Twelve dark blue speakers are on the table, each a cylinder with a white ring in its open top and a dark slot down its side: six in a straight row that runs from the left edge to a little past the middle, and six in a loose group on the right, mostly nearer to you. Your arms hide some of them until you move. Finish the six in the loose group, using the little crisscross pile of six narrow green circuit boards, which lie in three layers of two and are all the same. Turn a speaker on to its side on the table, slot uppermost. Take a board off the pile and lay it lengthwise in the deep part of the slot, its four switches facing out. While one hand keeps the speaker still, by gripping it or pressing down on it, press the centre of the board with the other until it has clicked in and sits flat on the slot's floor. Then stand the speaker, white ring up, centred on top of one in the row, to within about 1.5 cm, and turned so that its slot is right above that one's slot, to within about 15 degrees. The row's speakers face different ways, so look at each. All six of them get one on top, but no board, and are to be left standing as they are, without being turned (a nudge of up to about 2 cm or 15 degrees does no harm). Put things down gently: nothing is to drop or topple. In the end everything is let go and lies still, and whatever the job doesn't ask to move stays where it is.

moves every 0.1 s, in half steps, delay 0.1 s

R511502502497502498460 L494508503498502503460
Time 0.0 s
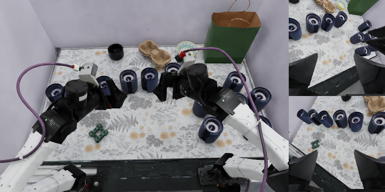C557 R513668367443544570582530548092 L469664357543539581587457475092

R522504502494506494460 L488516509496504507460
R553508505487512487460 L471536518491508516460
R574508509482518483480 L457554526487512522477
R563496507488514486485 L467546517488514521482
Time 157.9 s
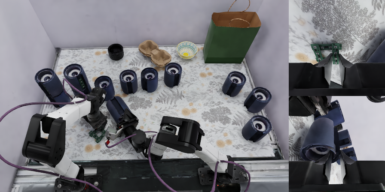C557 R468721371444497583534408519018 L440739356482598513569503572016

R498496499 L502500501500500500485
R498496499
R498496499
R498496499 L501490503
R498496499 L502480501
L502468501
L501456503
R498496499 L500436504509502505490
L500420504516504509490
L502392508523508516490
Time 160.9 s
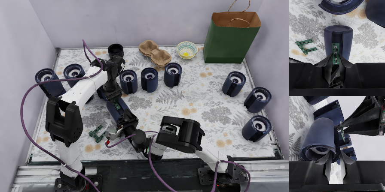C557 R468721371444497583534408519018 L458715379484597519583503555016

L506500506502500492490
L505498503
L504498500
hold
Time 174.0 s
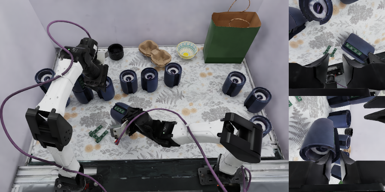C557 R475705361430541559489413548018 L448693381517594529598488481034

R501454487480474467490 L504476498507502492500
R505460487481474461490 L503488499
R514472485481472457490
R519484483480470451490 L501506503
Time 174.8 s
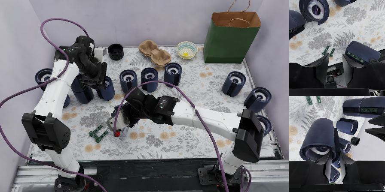C557 R474693359435569533454431555018 L448689381521592533597485479034

R540560472474468426490 L500508504
R546562469475468425490 L500508504
R552562468475468425490 L500508504
R558568465473470424490 L501508503
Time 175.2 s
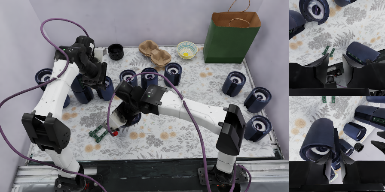C557 R472695358449584520433447552018 L448689381521592533597485479034

R566574460472470421490 L501508503
R569580457472474425490 L499506502
R576578454472478433490 L499506502
R580572454474482438490 L499504502
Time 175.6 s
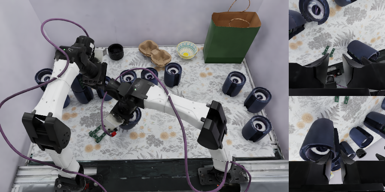C557 R471700358464593511419463546018 L449689381521592532597485480034

R578560455475484444490
R571550458477486449490
R567548461478488455490
R568550459477488456490
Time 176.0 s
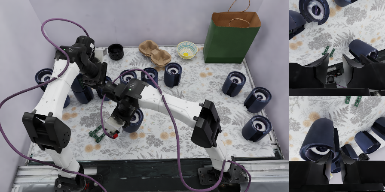C557 R473704357472596507414472543018 L449689381521592532597485480034

R571552458477490456490
R573554459478490455490
R574554460478494455490
R574552460478494455490
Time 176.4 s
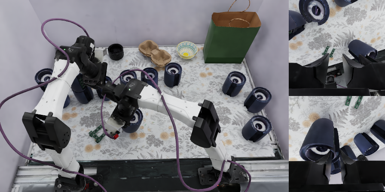C557 R472705356472596506413472540018 L449689381521592533597485480034

R574550460478496455490
R574548460478496455490
R574548460478496455490
R573542462479496457490
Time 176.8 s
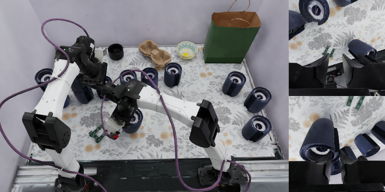C557 R472707356474597504412475540018 L449689381521592532597485480034

R573526462482498464490
R570508464485498470490
R563498468487500474490
R559496470489500475490
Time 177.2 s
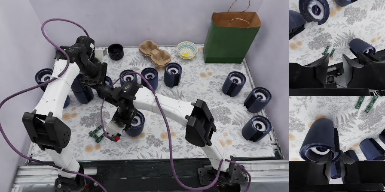C557 R474712355481598501410482539018 L448689381521592532597485480034

R556496472490500478490
R549498476491502481490
R543500479491502483490
R538498483493502484490
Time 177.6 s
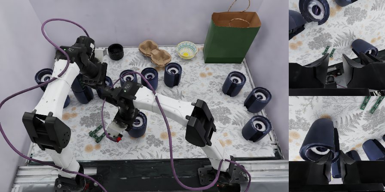C557 R477712354485599499409487539018 L448689381521592532597485480034

R530498485495502488490
R522496490496502491490
R513496494
R506496497
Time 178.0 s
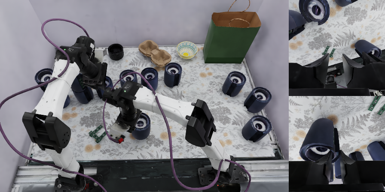C557 R480712352491599496408493539018 L448689381521592532597485480034

R503496499
R502496501
R499496502
R499496502
R499496502
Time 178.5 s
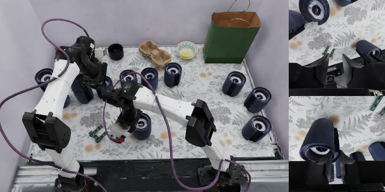C557 R481711352491600496408494540018 L448689381521592532597485480034

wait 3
R503510499499498502490
R502520501497496501490
R502528501
R504540500497496498490
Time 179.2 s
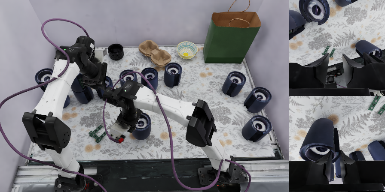C557 R481711352491599496409493540018 L448689381521592532597485480034

R503546499497496498490
R502544501497496498490
R501540503
R499536502
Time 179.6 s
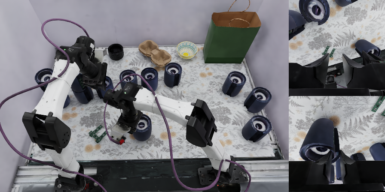C557 R481714351492600495408494540018 L448689381521592532597485480034

R500532500
R503526499
R502520501
R503520499
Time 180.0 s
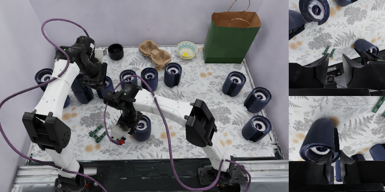C557 R481716352491600496408494540018 L448689381521592532597485480034

R504520500496496500518
R505520499496496500518
R504518498497496498517
R506530494494498494500
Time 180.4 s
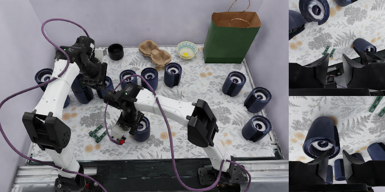C557 R480714352488599497408490538034 L448689381521592532597485480034

R505548496492500490500
R505550496492500490500
R499542497493500491500
R497532501496500495500
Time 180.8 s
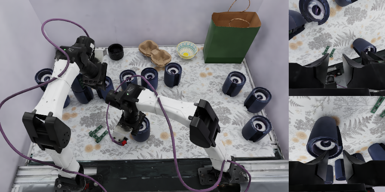C557 R482715351490599496408492537035 L448689381521592532597485480034

R497518501
R499490502501500503500
R499470502503502506500
R499452502505502512500
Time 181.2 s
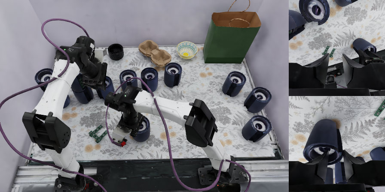C557 R481719351492599494407494537035 L448689381521592532597485480034

R498436503507502516500
R499422502509502519500
R499410502511502520500
R517402507510510518500
R534402513509518512500
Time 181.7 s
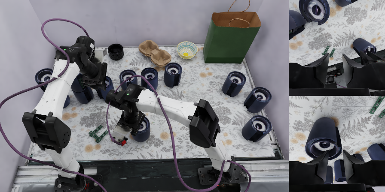C557 R481714351487599496408489537035 L448689381521592532597485480034

R561412522508528507500
R578420530509534505500
R593430532511538502500
R577448520507530500500
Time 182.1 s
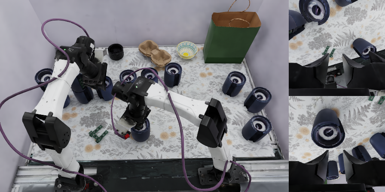C557 R488706355484599499413486547035 L448689381521592532597485480034

R579466519508530495500 L508502495502504501500
R583476521506530494500 L513504489502506501500
R598480527506536494500 L520504486504508500500
R582472527508532498500 L518494490507508500500
